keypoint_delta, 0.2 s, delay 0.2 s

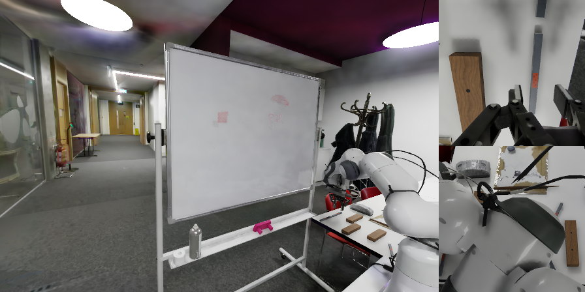R 924 609 1253, 8 100 4, -50 1 87, 43. Camera 665, 1 13 99, 100 -4 0

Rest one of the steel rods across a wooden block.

R500541502491500513504499492
